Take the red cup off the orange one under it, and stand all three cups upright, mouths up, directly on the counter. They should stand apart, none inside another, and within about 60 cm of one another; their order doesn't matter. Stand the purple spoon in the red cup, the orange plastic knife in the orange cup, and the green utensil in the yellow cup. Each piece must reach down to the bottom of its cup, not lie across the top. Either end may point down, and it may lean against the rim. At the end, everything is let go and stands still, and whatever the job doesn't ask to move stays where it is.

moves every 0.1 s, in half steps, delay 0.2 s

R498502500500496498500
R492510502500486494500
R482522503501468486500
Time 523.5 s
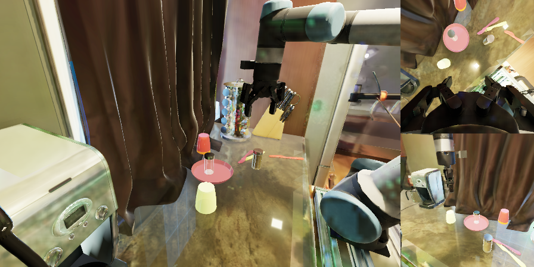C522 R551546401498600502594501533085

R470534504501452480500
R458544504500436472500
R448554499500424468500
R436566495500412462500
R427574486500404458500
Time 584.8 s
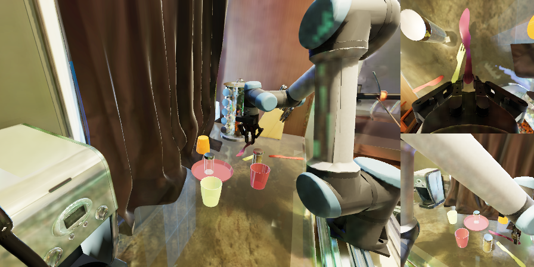C522 R566602481514598514417504556022

R453356407554468463490
R465366410550474473490
R476390425541480480490
R487430447527488487490
R495472476512494495490
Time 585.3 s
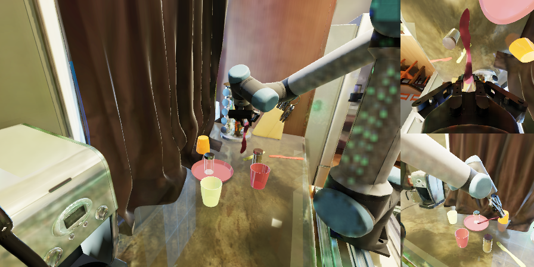C522 R556571461529578555408508537022

R498496492
R500504498
R500504496
R500504498
R500504498
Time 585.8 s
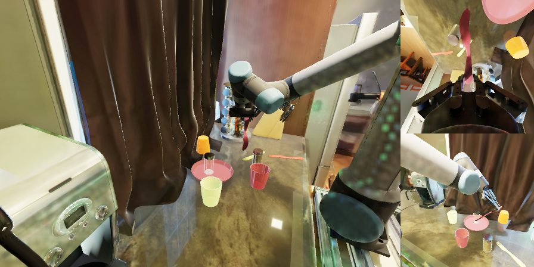C522 R556567459530574560407508536022

R500504498
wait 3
R497500484504498498490
R493500444518494495490
R496494392534488492490
R508488352549482491490
R525480343550482495490
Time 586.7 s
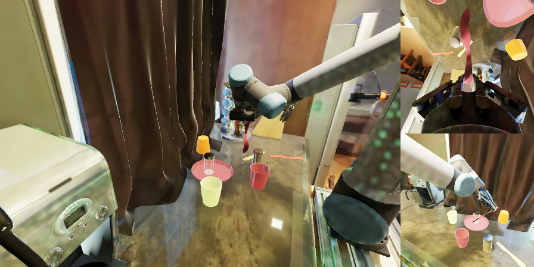C522 R555567449529567568406508533022

R537478364546484501490
R535482410532490504490
R518490459516496503490
R505496490
hold
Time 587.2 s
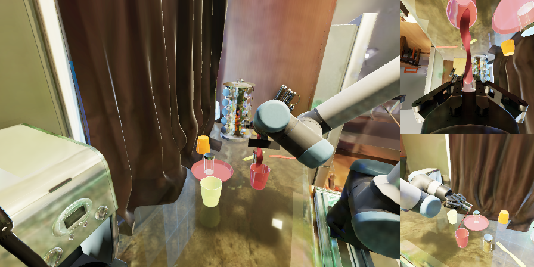C522 R561564423522542588403500524022

hold
hold
R502506508
R503516516
R505524522
R507526522
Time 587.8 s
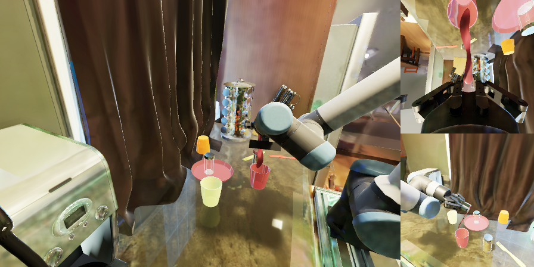C522 R561564424522542588403499524022

R505520516
R504524508
R500528502
R500536500
R500536500
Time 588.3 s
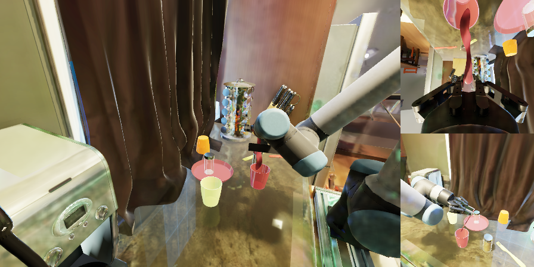C522 R562569427522542588403499524022

R502526500
R502526500
R502528500
R502536502
R500536502
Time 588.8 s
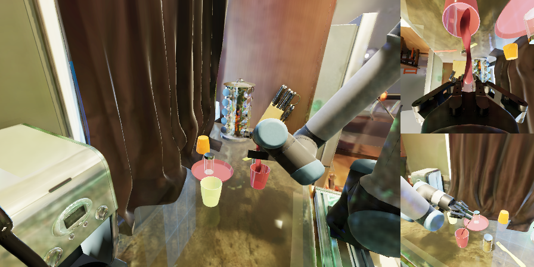C522 R562576427522542588403499524022

R500526500
R500526498
R502528496
R500536496
R500530496
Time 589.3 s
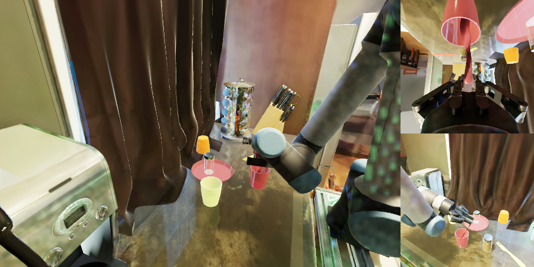C522 R562583427522542588403499524022

R500518498500500498534
R500506498500500498534
R500502498500500498534
R500500500498500500524
R500500500500500500511
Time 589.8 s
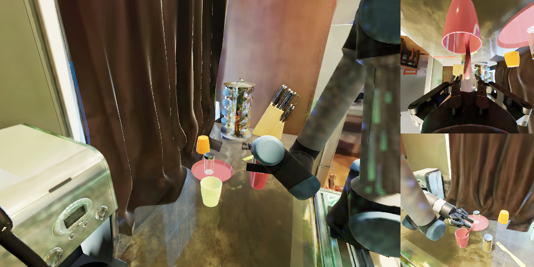C522 R562586427522542588403500524038

hold
R498490496
R498478492
R497468490
R498472492
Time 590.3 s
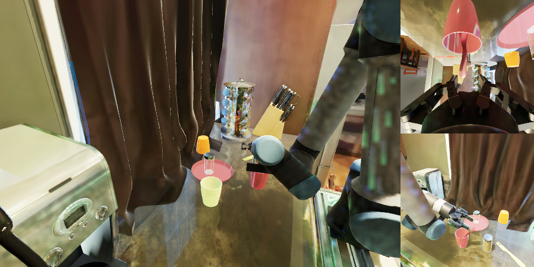C522 R562585426522542588403500524056

R496472492
R496472492
R495466490
R497466490
R495466490
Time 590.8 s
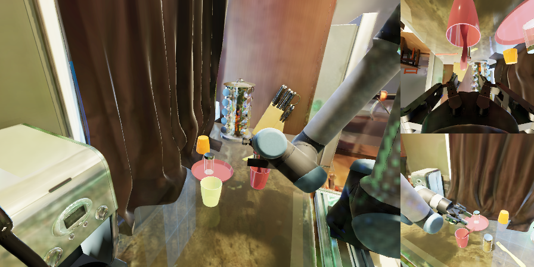C522 R561579424522542588403501524056

R496474494
R496472498
R498470500
R498464500
R498464500
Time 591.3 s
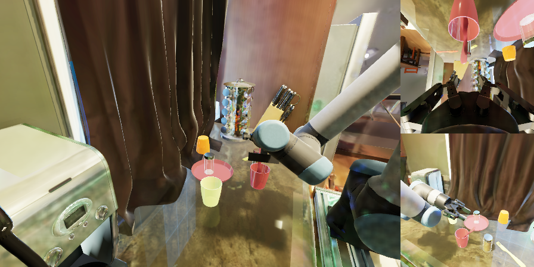C522 R561572422522542588403501524056

R498462500
R498462502
R500468502
R498468502
R498468500
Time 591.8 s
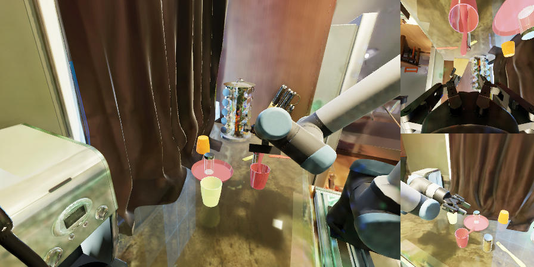C522 R561566422522542588403501524056

R498464500
R500464500
R500464502
R500464502
R498468500
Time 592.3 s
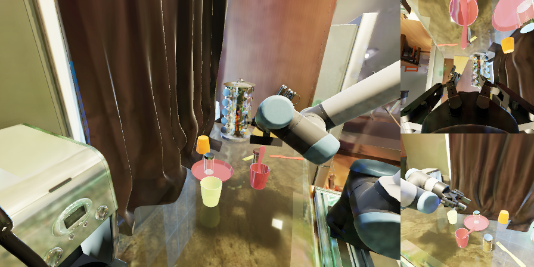C522 R561559422522542588403501524056

R498480500
R498490500
R500496502
hold
hold
